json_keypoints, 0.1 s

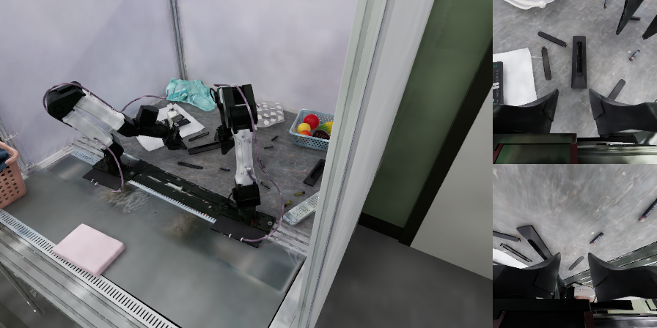R 253 -78 77, 8 -6 -99, -80 -60 -3, 57. L 230 123 56, 69 -58 -43, -65 -76 0, 70. Camera -712 -644 902, 70 33 -64, 43 -90 0
{"right": {"points": [242.8, -70.4, 196.0, 283.3, -54.3, 77.8, 221.8, -100.9, 75.5]}, "left": {"points": [147.9, 193.5, 108.2, 201.3, 89.1, 56.5, 259.4, 157.6, 56.3]}}

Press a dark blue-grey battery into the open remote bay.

{"right": {"points": [230.9, -114.2, 203.3, 259.7, -96.4, 85.5, 218.4, -125.4, 81.9]}, "left": {"points": [150.4, 181.2, 94.8, 202.4, 73.5, 48.4, 263.0, 140.7, 48.7]}}
